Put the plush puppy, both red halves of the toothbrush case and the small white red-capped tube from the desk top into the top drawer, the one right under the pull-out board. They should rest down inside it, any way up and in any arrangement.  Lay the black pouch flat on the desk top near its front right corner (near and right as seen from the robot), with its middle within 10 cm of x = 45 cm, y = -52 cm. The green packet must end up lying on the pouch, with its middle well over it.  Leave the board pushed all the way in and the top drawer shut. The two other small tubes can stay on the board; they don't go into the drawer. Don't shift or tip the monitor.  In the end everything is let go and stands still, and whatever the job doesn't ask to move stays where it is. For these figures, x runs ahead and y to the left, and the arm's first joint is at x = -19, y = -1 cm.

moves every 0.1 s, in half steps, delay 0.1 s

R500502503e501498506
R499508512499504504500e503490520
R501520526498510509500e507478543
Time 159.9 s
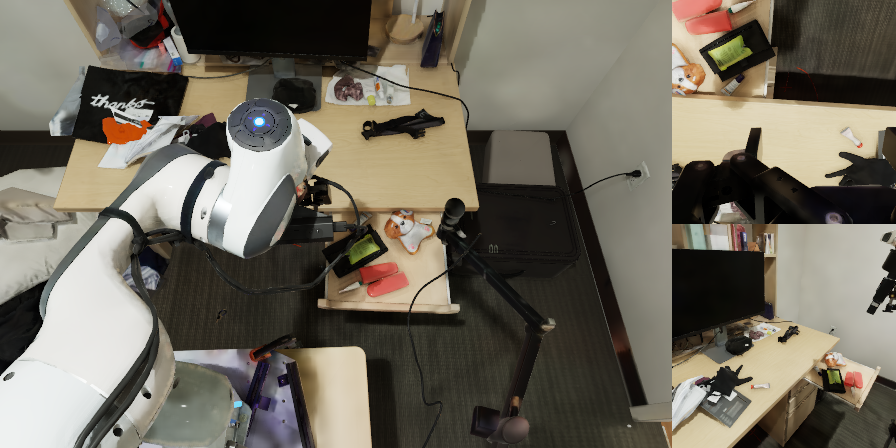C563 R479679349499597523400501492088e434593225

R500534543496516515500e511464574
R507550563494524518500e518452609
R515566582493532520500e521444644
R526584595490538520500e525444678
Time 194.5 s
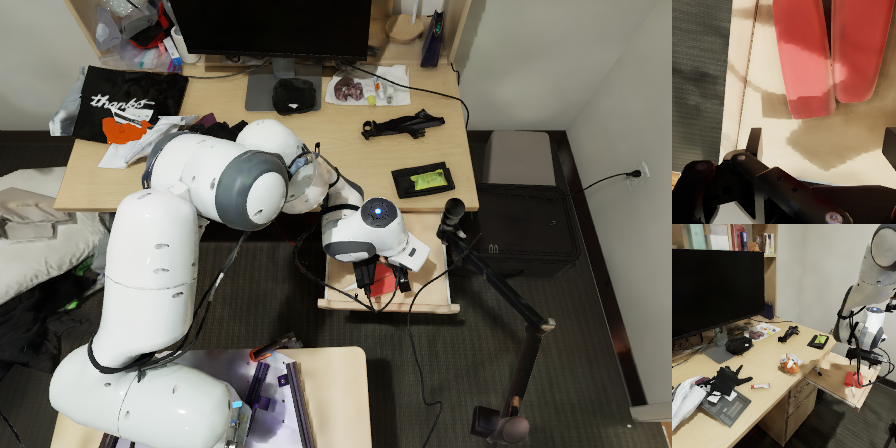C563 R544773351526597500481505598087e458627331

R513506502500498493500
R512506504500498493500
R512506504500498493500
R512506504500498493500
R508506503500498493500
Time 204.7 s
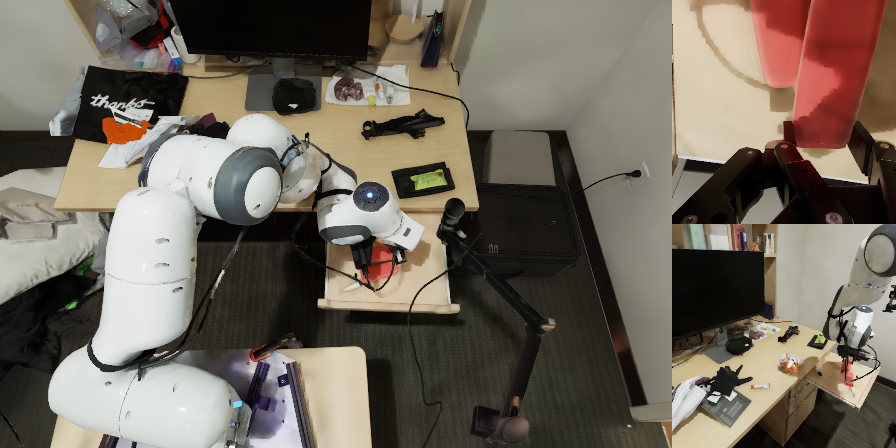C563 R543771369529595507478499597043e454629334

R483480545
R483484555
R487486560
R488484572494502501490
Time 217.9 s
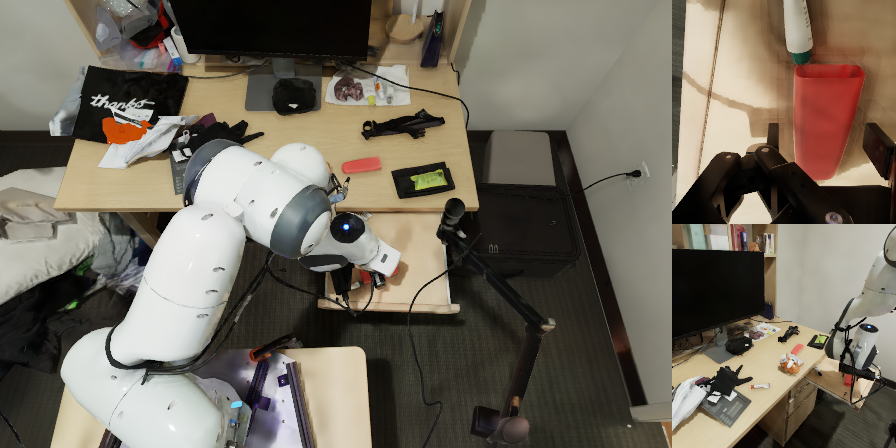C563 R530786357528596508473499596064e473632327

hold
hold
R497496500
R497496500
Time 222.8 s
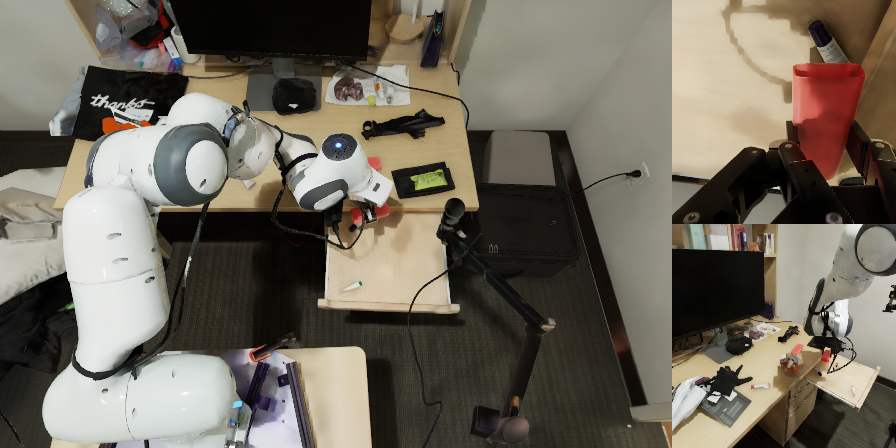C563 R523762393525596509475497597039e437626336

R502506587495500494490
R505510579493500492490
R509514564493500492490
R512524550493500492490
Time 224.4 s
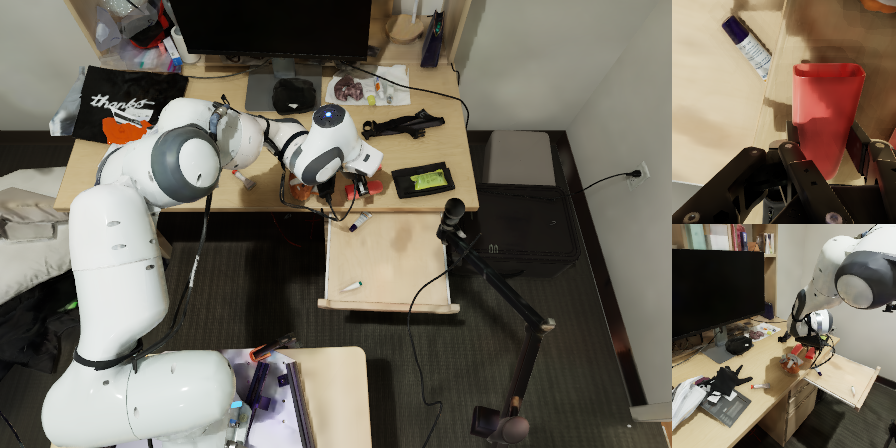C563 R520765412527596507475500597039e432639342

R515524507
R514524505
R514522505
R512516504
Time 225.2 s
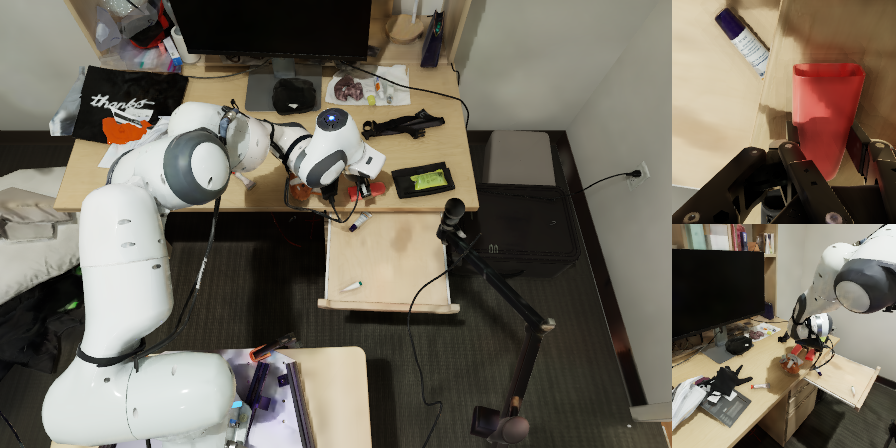C563 R522769413528596507475500597039e434642342

hold
R500498497
R500498497
R500498497
R498498496
R498498496
R498498496
R498498496
R498498496
R498498496
R498498496
R498498496
R500498497
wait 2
R498498499500500500540
R498498499500500500540
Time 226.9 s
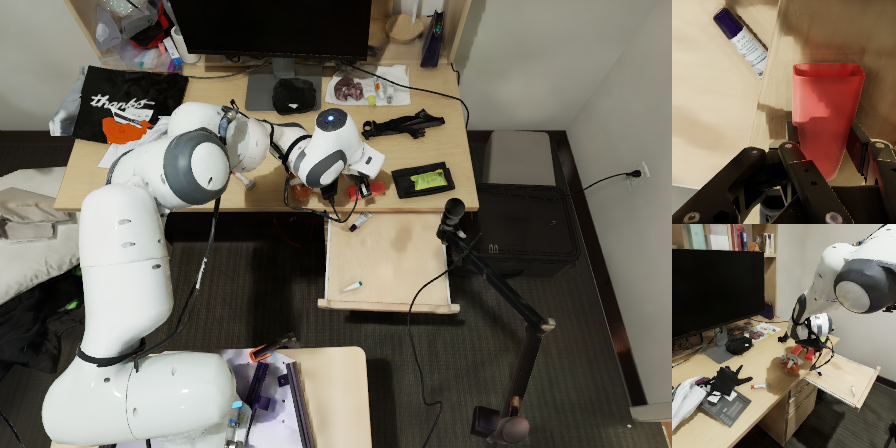C563 R522769413528596507475500597039e434642342

R498498499500500500540
R498496499500500500540
R500496500500500500531
R500496500500500500522
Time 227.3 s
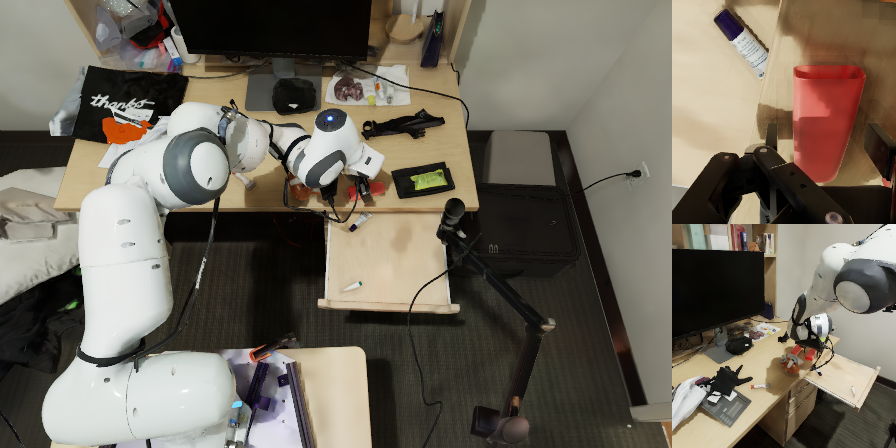C563 R522769413528596507475500597076e434642342

R500496500500500500512
hold
hold
hold
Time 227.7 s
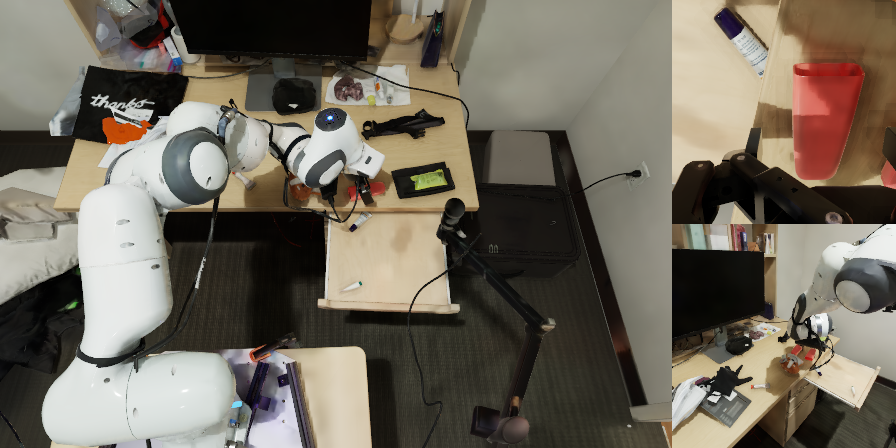C563 R522768413528596507475500597088e433641342

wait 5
R492474494
R486446489
R479444471500510503500
R472450454500522507500
R470470427498536509500
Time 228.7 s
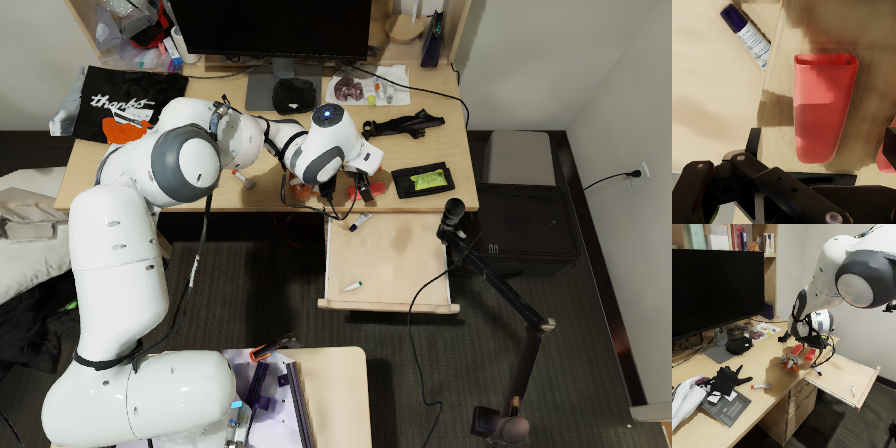C563 R521761411530595507478500598088e431637341

R469488409496544512500
R474496425497536510500
R475502423499538512500
R473502419500544513500
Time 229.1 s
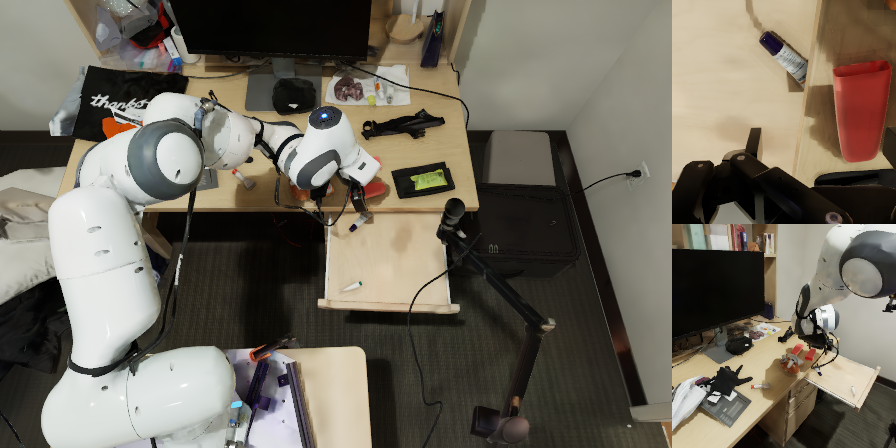C563 R519760401528596501494501600088e427632339

R473504409500550513500
R473504404500554513500
R477502432502540511500
R478506433502538511500
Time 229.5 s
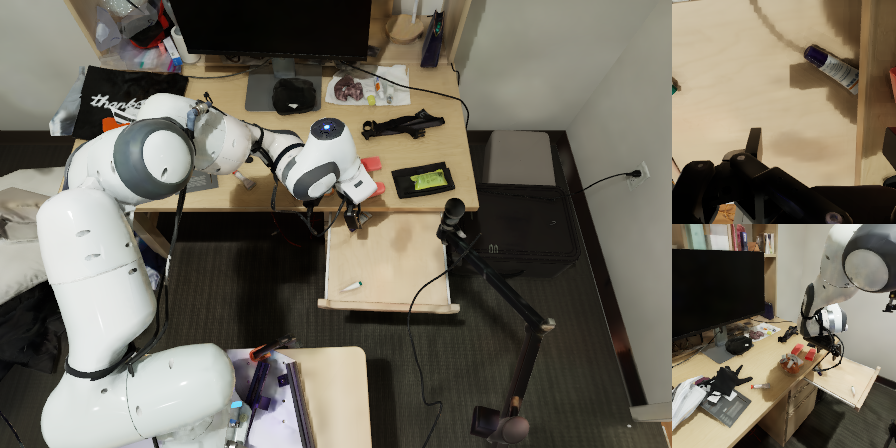C563 R517761387524597494517501599088e425629337

R481510430503540512500
R483510439503536510500
R484514432503538510500
R485518428503542510500
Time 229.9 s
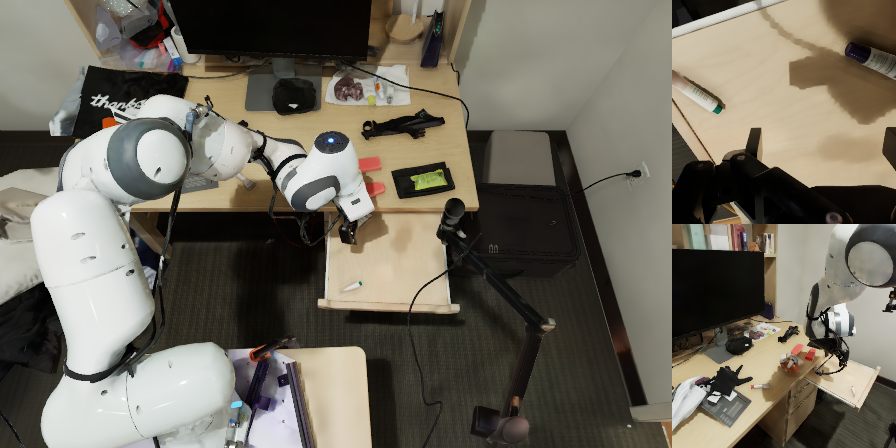C563 R515763376520598491534502594088e425627336

R486516439503536510500
R487518435502538511500
R489520432503542512500
R491516446504538511500
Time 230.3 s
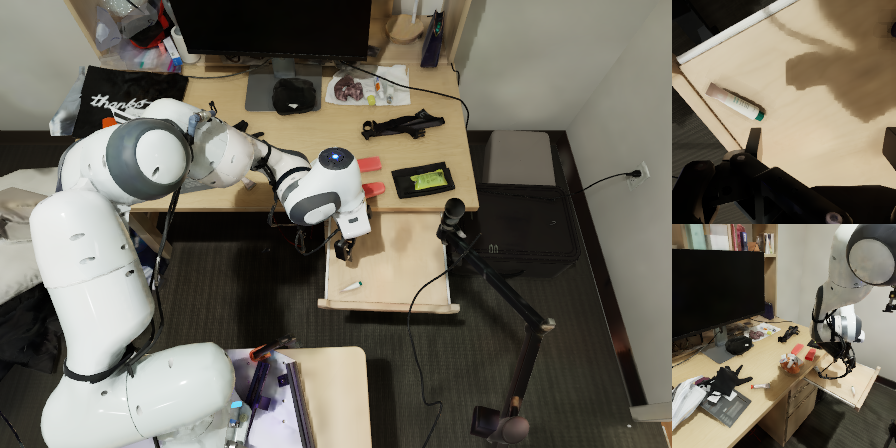C563 R514767363515598486552504585088e425626336

R494518438506540512500
R494522435506544512500
R494520448506538512500e527496501
R494522445506540512500
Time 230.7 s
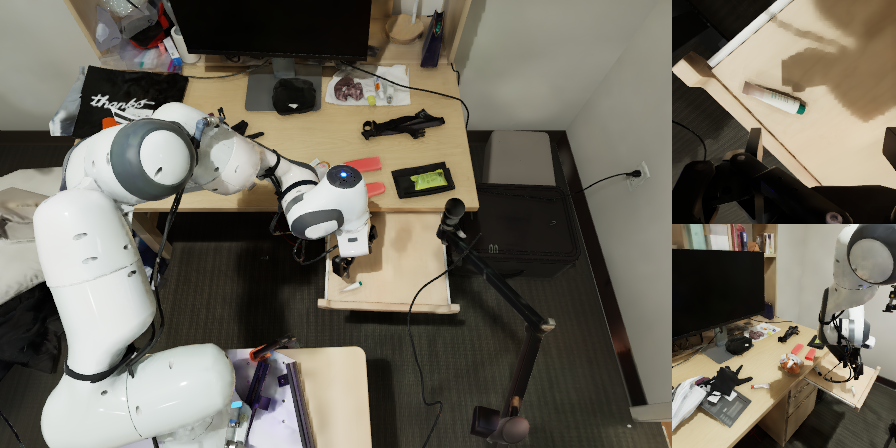C563 R514770351510598484567505574088e427626336

R494526442506544512500
R494524455506536512500
R497528448506540512500
R498532443506544512500
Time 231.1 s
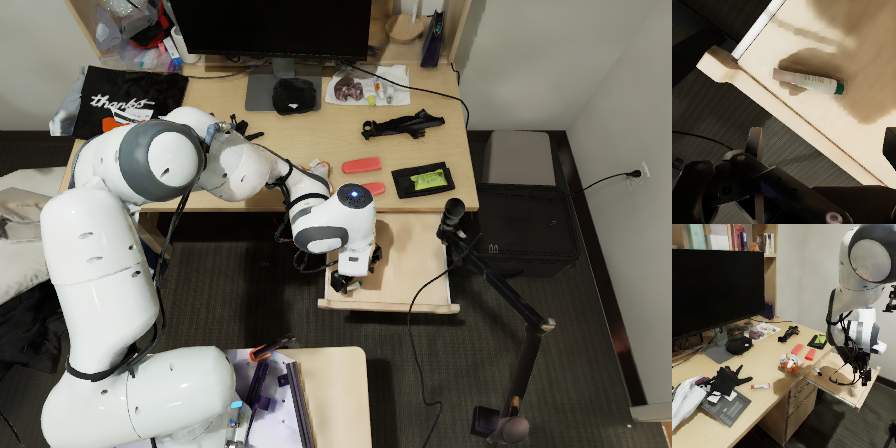C563 R514772341504598483579507561088e430626336

R498528456506536509500
R502532448506540509500
R502534444506544509500
R503532457506536509500
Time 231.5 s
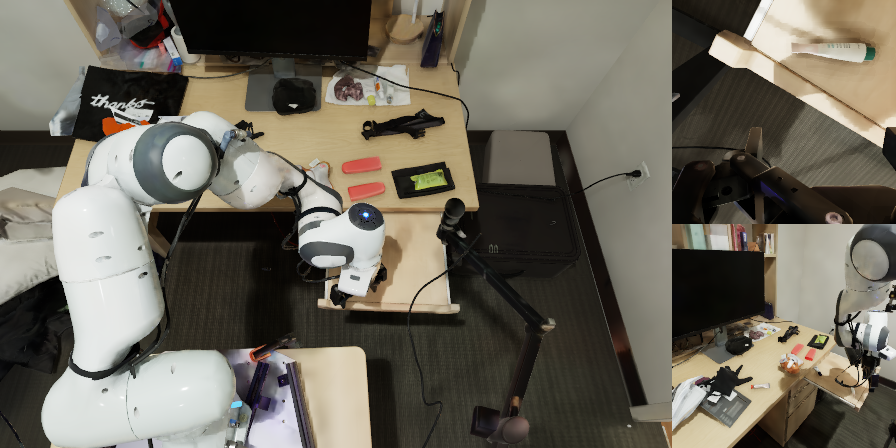C563 R513775331498599483589510544088e435626336

R506538452504540508500
R510544447503544510500
R508560456504538508500
R510572467502526507500
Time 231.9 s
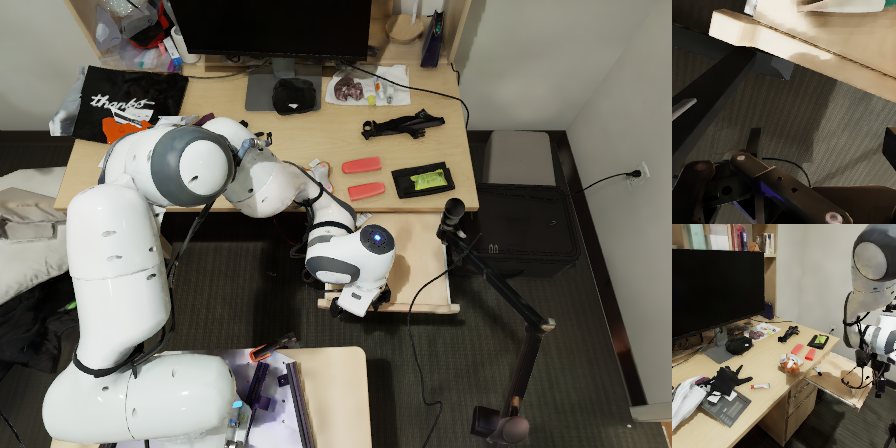C563 R513778322492598484595512529088e440628336

R508590489504516505500
R511606508503508502500
R514594531
R520580543
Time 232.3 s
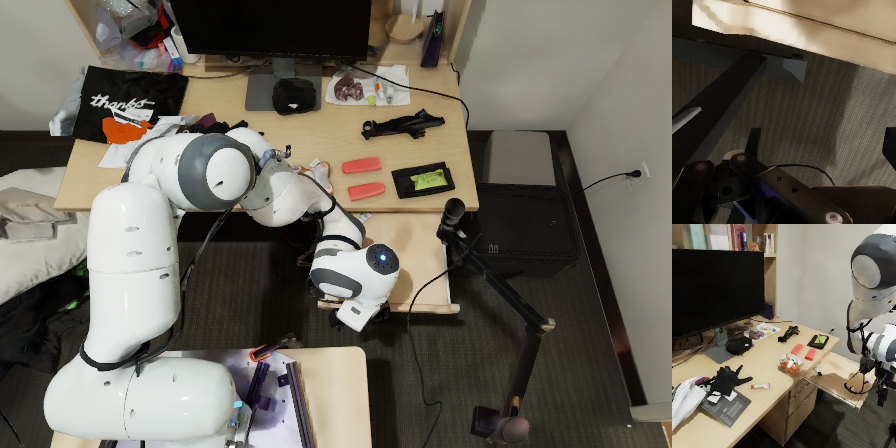C563 R512788318488598485597515520088e446634338

R524558558508488499500
R525542569514480501500
R517532581520468503500
R510526586526460505500
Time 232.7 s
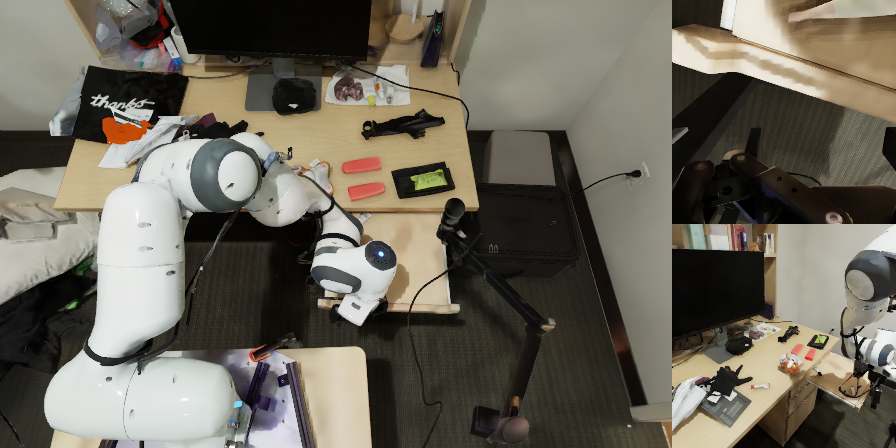C563 R512793325488598487595515529088e447639340

R503526595531454506500
R496524608534452505500
R493520618535450507500
R489516623537450508500
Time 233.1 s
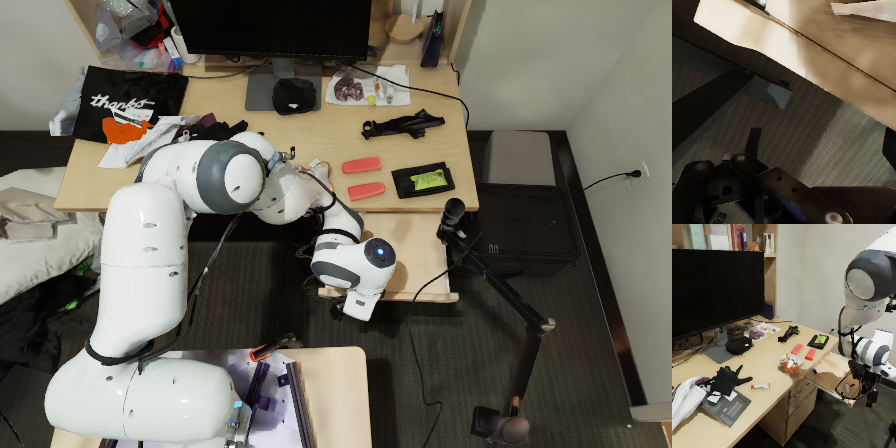C563 R511795333487599494585514551088e448639340

R491514627537450508500
R490512628538450509500
R490512628538450509500
R490512628538450509500
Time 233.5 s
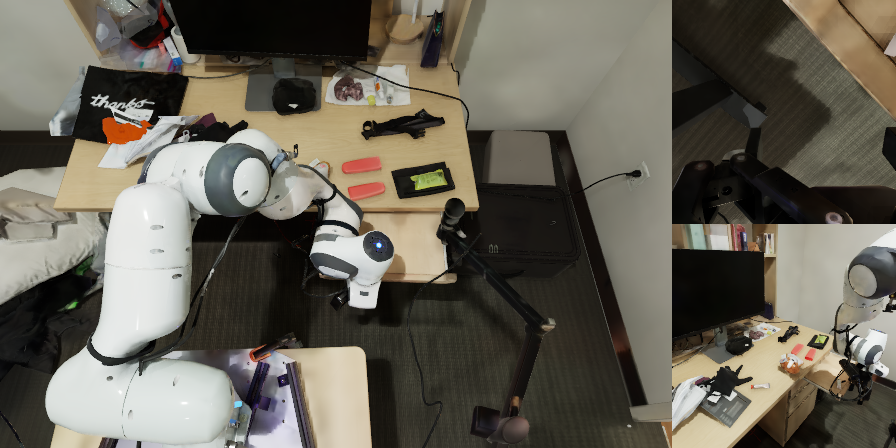C563 R509797345485599502568509573088e450639339

R491512631539450512500
R489512633539450512500
R496516628542456504500
R502520620545460497500
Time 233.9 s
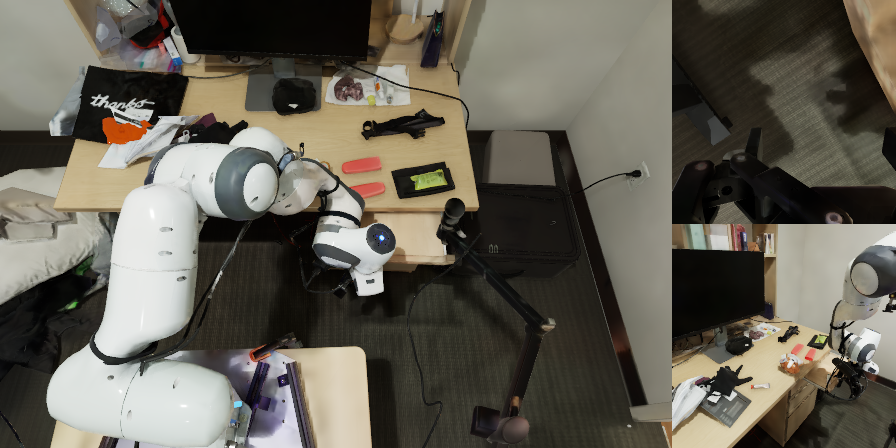C563 R507797358480597511548500588087e454639339

R508526612548466489500
R514530604549470482500
R522532600550472478500e554534491
R526534598548472476500e553540493
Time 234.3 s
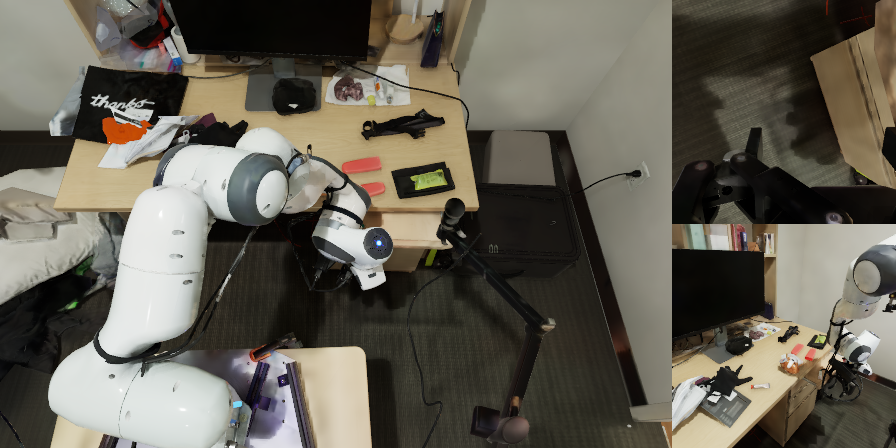C563 R507799370483594529531477592087e457641338

R529534600547472475500
R532532603548474474500
R541532579553478477500
R548530556558482484500
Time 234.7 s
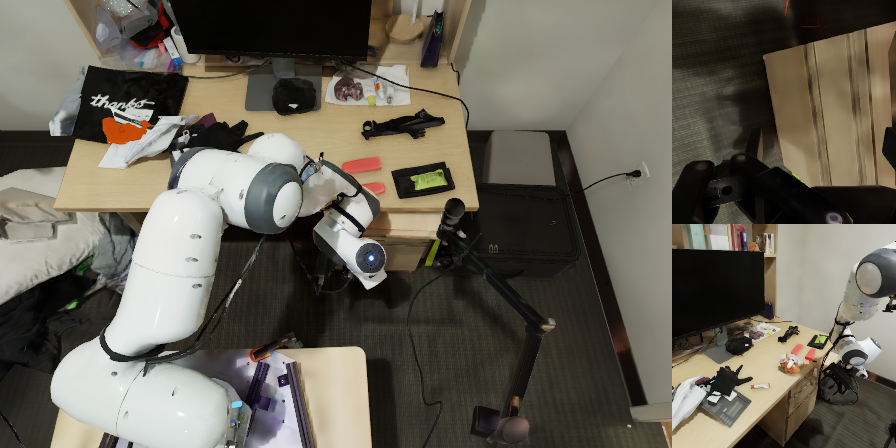C563 R508801379488589544516458589087e462643337

R557530534561484489500
R567528518563488490500
R572524512563490490500
R569522512561490489500
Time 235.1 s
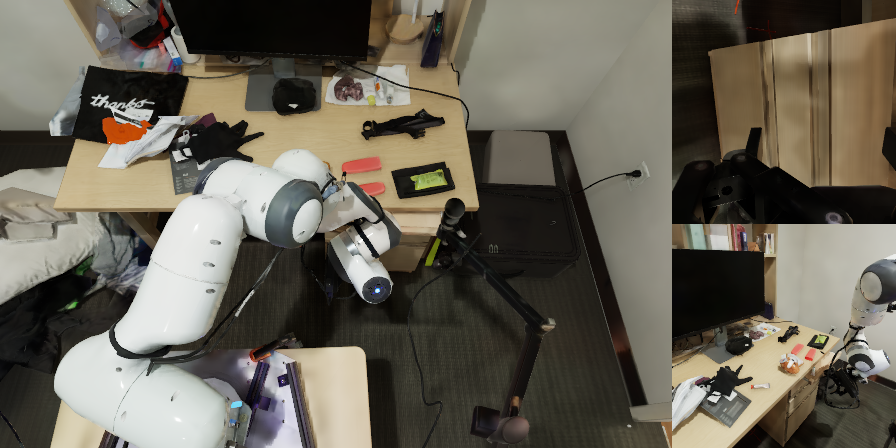C563 R514803382486572568505432573087e472650334

R552520514544494491500
R544516521542494492500
R537510531542494492500
R532508534540494493500
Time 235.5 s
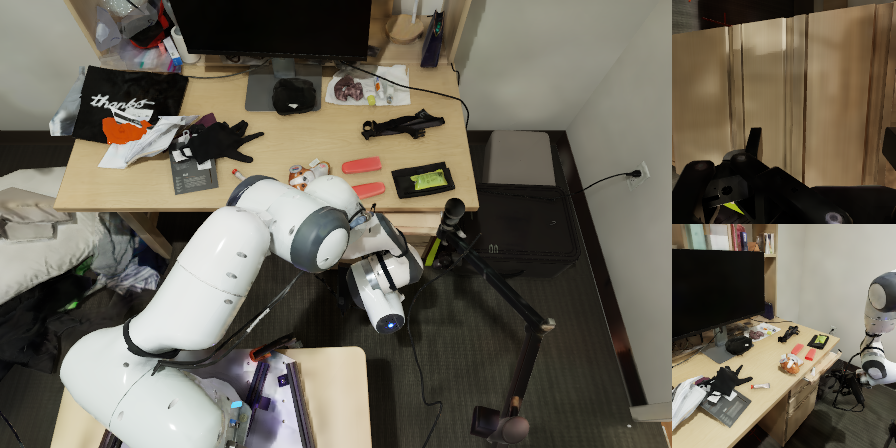C563 R519804381485559579501420560087e480656329

R534508528538496493500
R535508524535498494500
R536506522535498494500
R533506523535496494500
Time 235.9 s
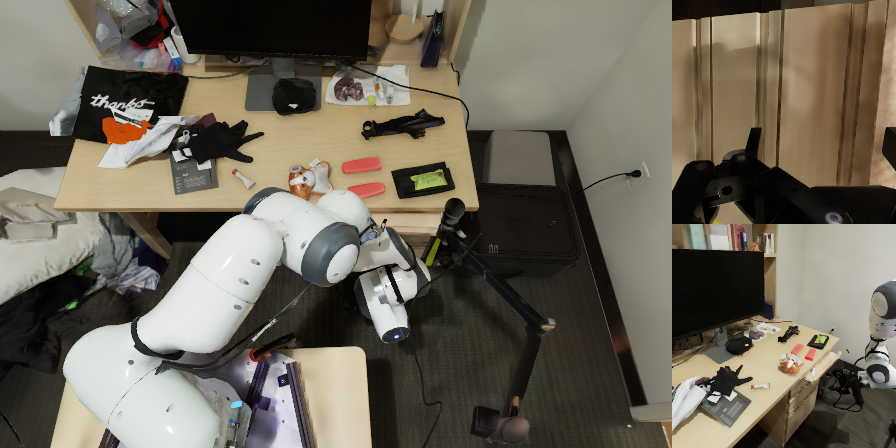C563 R522802384483545587497411545087e485662326

R530508520529498495500
R523510515521498496500
R516512512515500497500
R513510510511500498500
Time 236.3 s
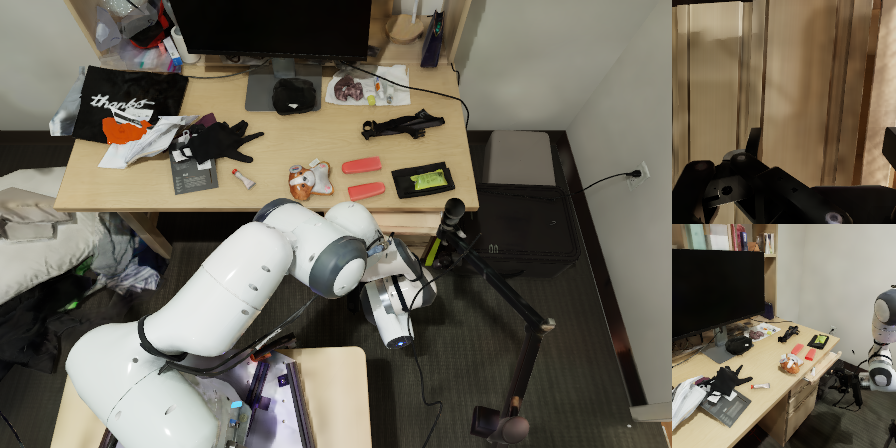C563 R524802385482538591495408538087e488666324

R512508511510500497500
R511508508510500497500
R511508506508502499500
R509508502
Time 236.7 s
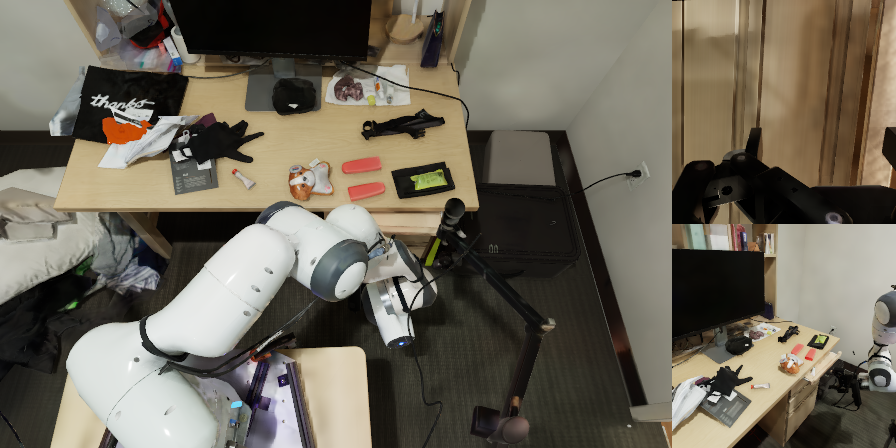C563 R525803387482535592494407535087e489668323

R506506499
hold
hold
R499496504
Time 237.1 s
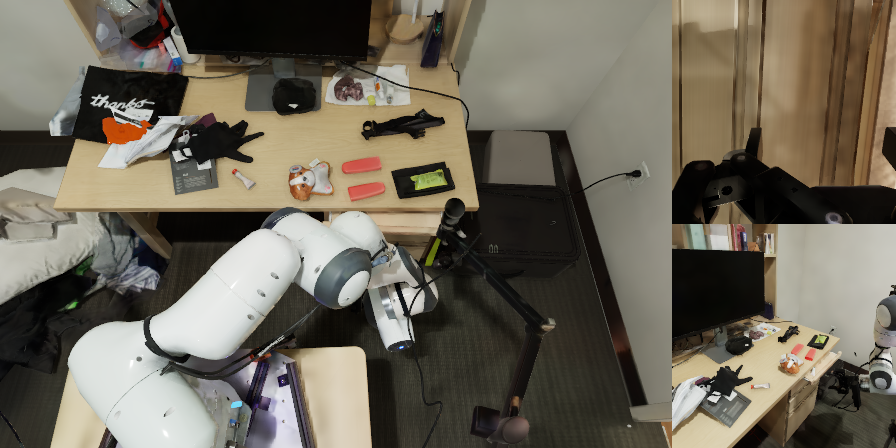C563 R526804386483534593494406533087e490671321

R498496503
hold
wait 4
R489498514
R480500530498504499500
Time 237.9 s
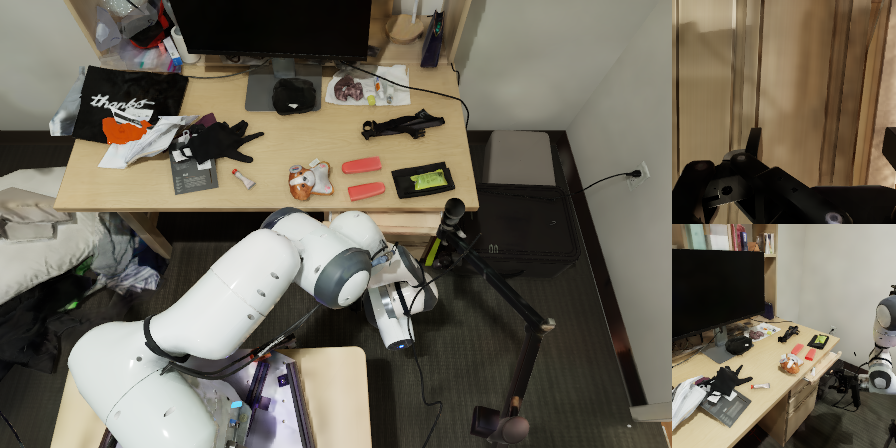C563 R526804387483533593494406533087e489671322

R473500542
R470502550500506500500
R467504553498508499500
R466504557498508499500
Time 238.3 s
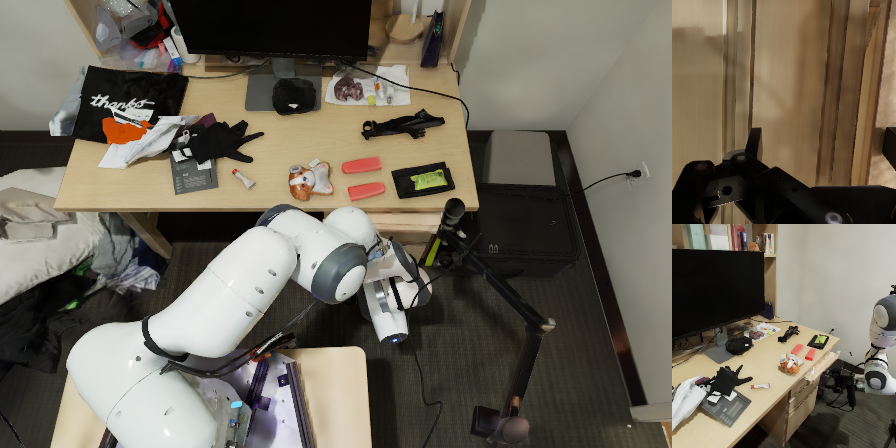C563 R522804393484532594496405531088e487671324

R465504559498506499500
R464502561500506497500
R466502562500506497500
R468502561500506497500
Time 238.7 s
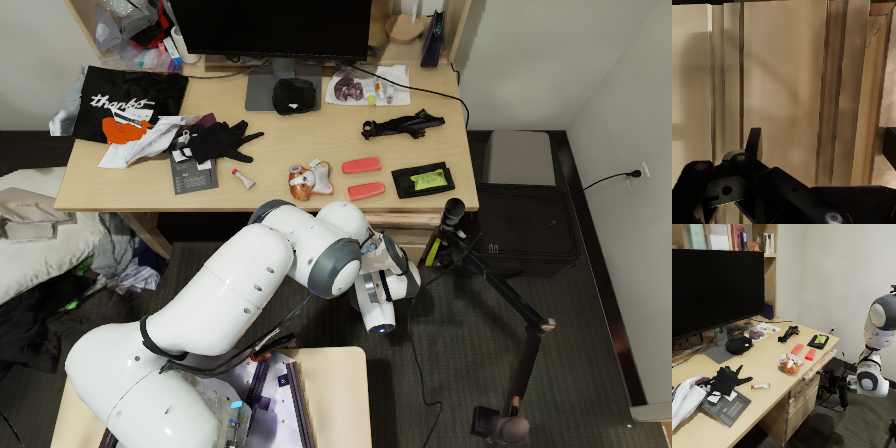C563 R516804400487530594497405530088e485671326

R470502563500506497500
R472502564500506497500
R472502567500506497500
R470504565500506497500
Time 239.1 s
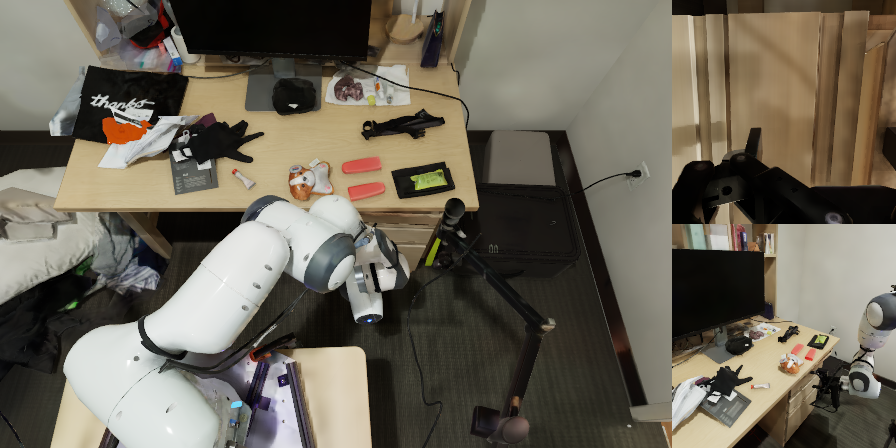C563 R512804408490529595499404529088e482671328

R481506558
R490506550
R498508542
R504508538
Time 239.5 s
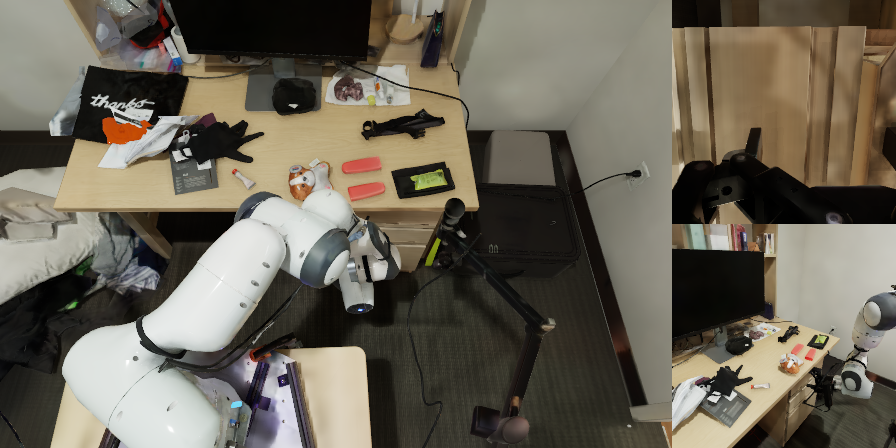C563 R509803413491529595499404529088e480671330

R504510538
R504510541
R505512534
R505512534
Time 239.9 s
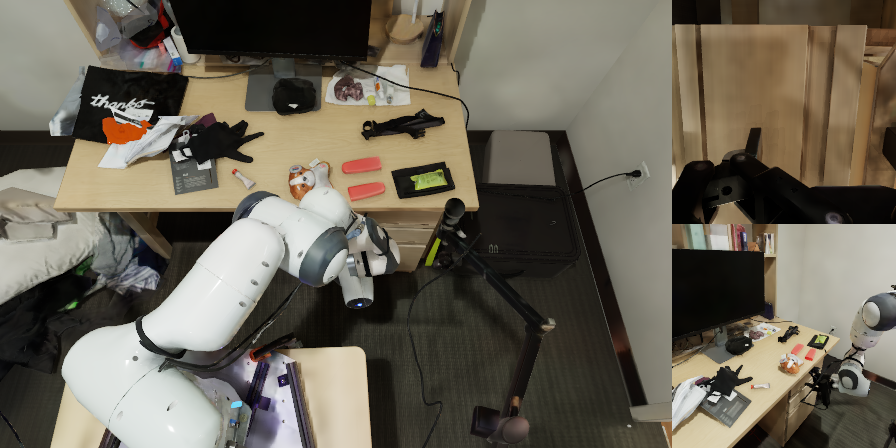C563 R509803417492529595497404529088e479672330

R503512532
R503512532
R502512534
R503512535
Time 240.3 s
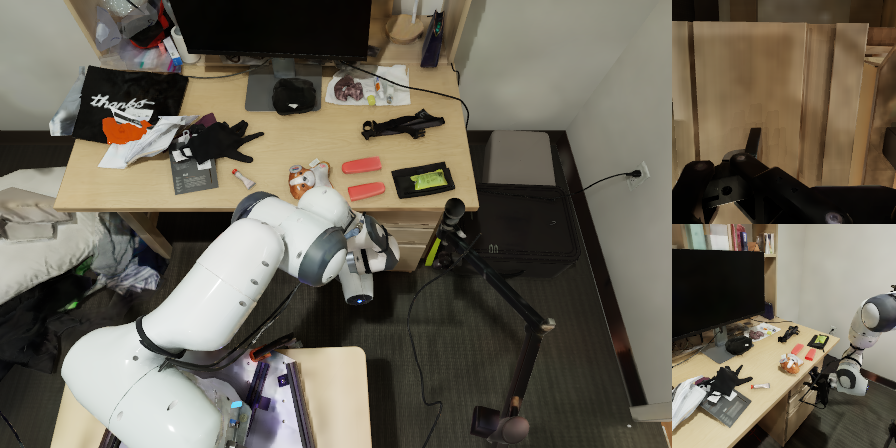C563 R509803419492529595497404529088e479672331

R502512534
R503512532
R503512532
R503512532
R503512532
R503512532
R503512532
R503512532
R503512532
R492520504493504502500
R483528477489506502500
R481528473487506500500
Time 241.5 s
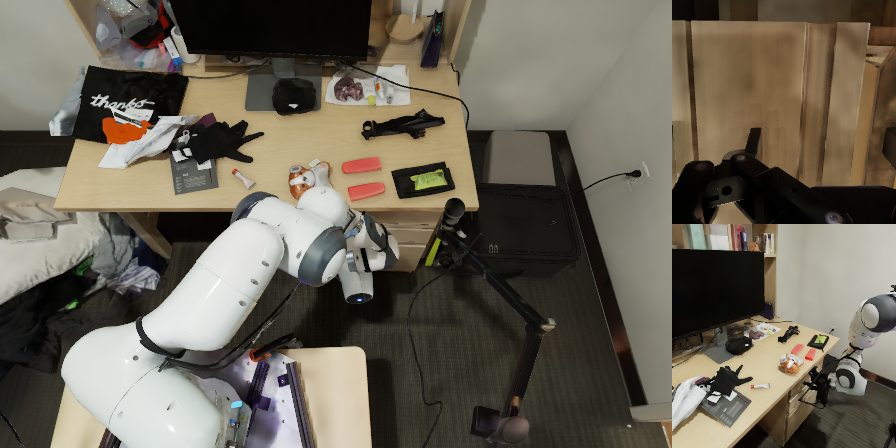C563 R508804419492530595497405530088e478673331

R477532467484504501500
R480532467484504498500
R473548472475504496500
R467560477470506497500
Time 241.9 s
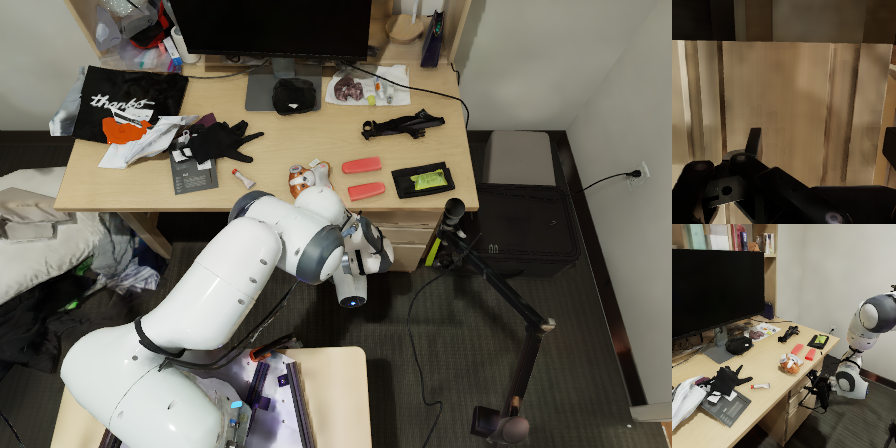C563 R505809415494536593499407536088e477673332

R465556483470504497500
R474540495480504497500
R488526506487502498500
R501516508492502497500
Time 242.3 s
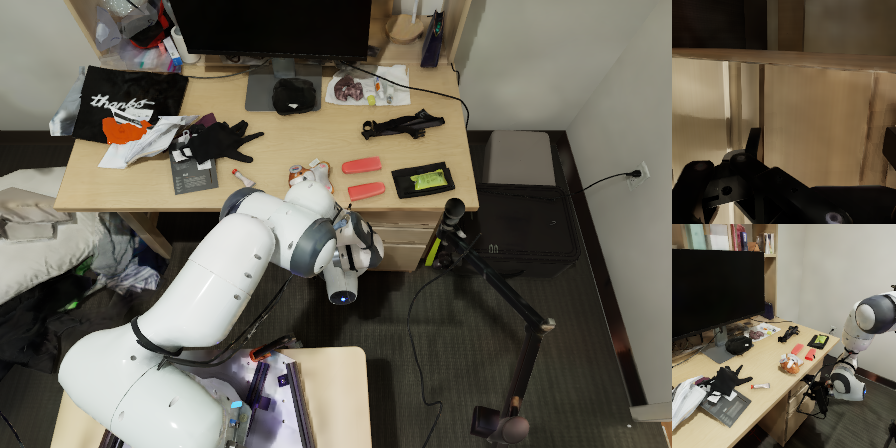C563 R499815414494546589498411546088e474673334

R510514510494504498500
R513512512
R510514513
R509514514
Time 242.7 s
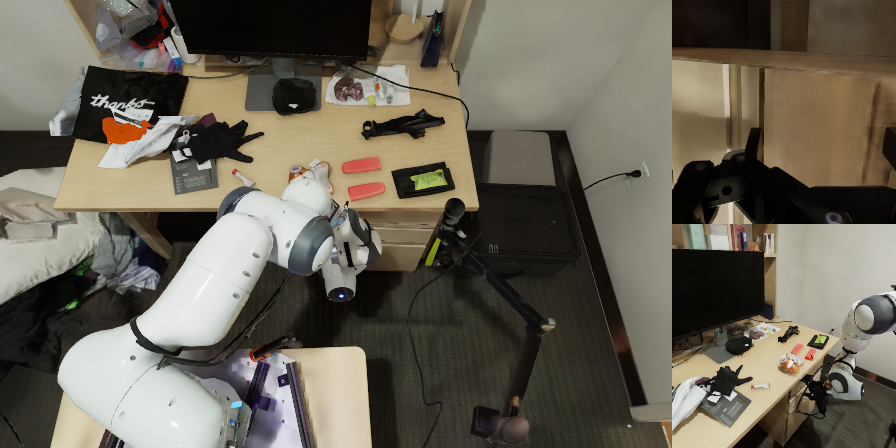C563 R500815415495546589498411546088e473673334

R506516515
R506518515
R506520515
R505522516
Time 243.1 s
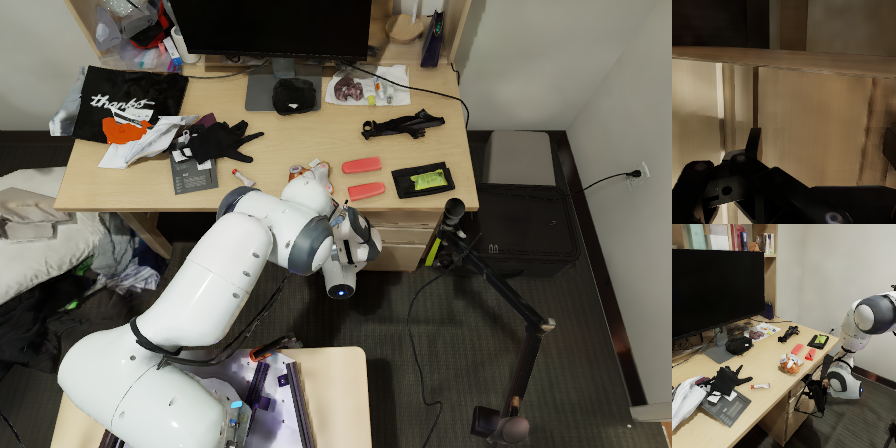C563 R500815417495546589497411546088e472673335

R507524518
R507526520
R506528522
R505530519
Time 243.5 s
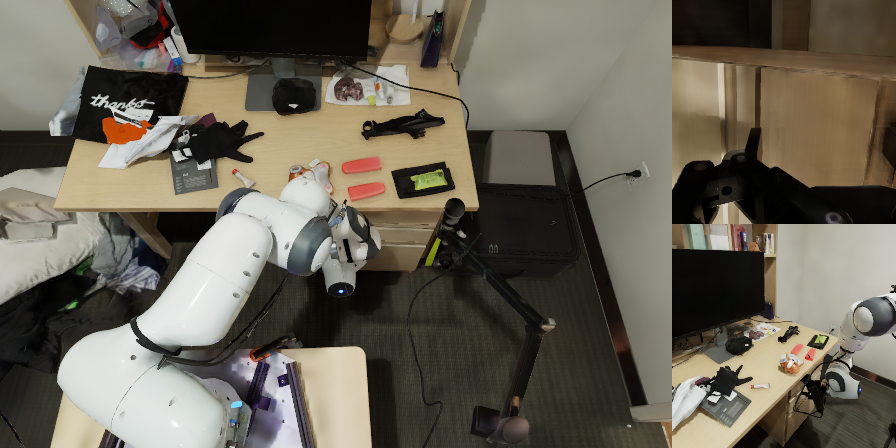C563 R500816418495547588497412547088e472675335

R505530516
R506530512
R508526509
R508522509
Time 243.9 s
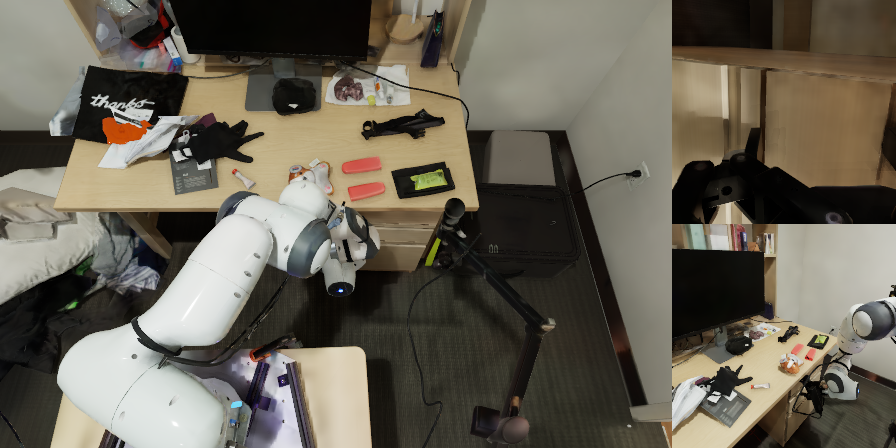C563 R499818419495547588497412547088e471677335

R507520508
R507520508
R510520507
R508520506
R507518508
R507520508
R508526499
R508534489
R508542476
R508552466
R508558453
R509566439
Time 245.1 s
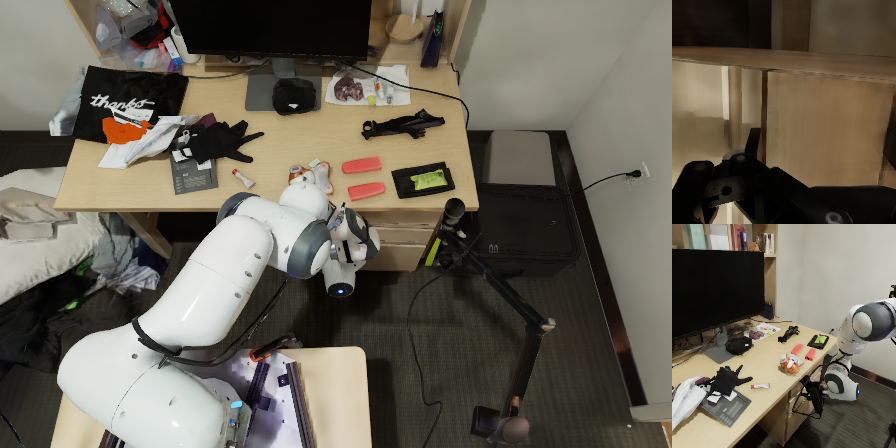C563 R499818419495545589498411545088e472678334

R509568426
R509572412491502498500
R510572397484502498500
R508570383478502499500
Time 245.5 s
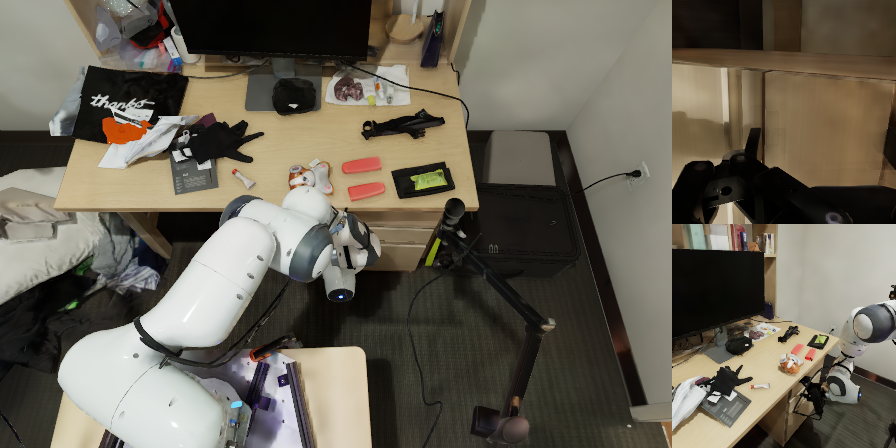C563 R499819418495542591498409542088e472679334

R508568370474500498500
R508568358470498497500
R508568370470498497500
R509566366470498497500
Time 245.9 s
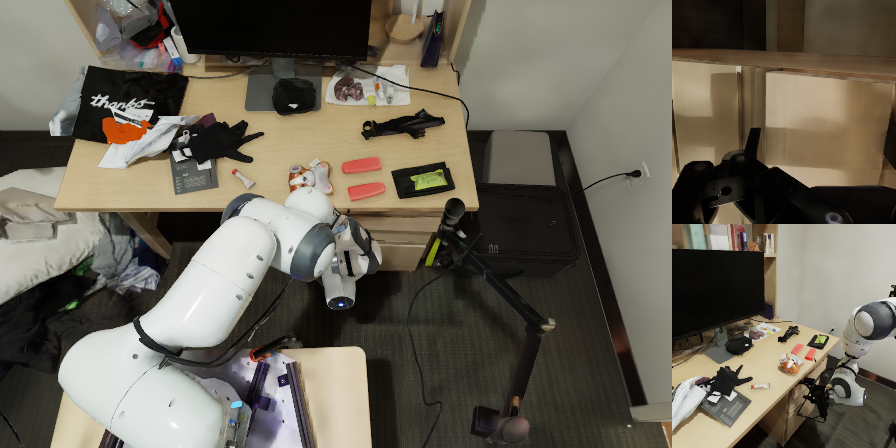C563 R499819410494544590498410544088e474676333

R508564360470496497500e524494485
R509564353470496497500e527492485
R508564368471496498500
R509562366470496497500
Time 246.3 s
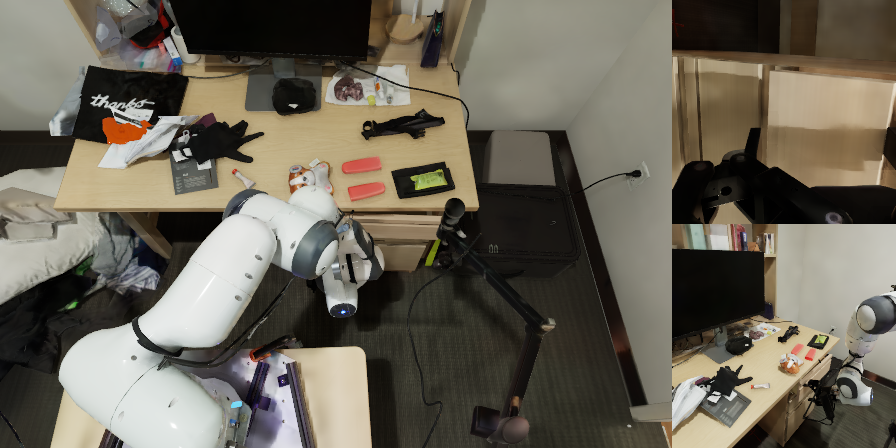C563 R499818403493547588497412547088e475673333

R509562386472498497500
R508562383472498497500
R508562383472498497500
R508560383472496497500
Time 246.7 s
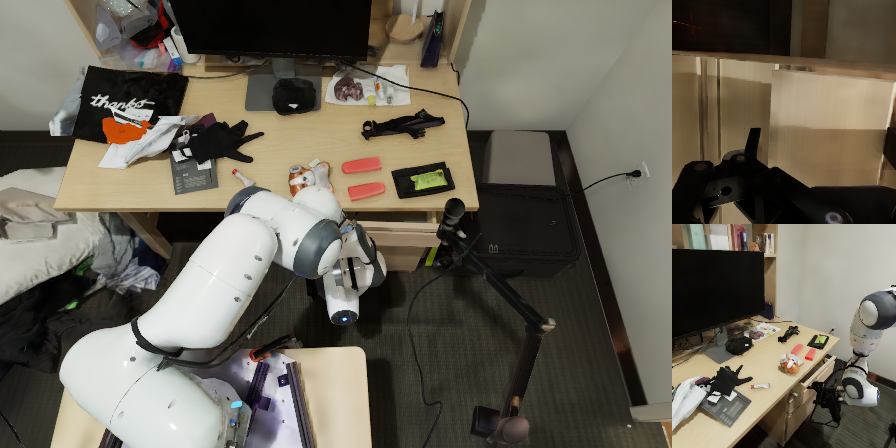C563 R499818396492551586496414551088e477669332

R510560392475496496500
R509560396477498497500
R510560402477498497500
R510560404477498497500
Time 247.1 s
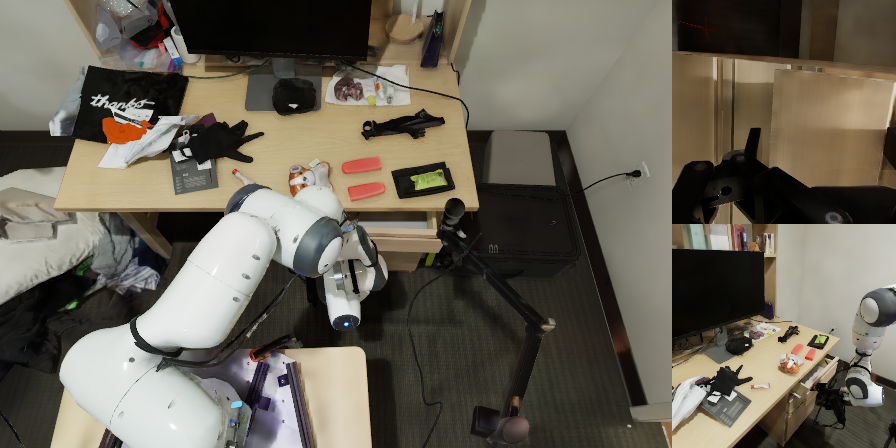C563 R499818391491554584495416553088e477667332

R509560406477498497500
R509560406478498496500
R509558406478498496500
R509558409480498497500
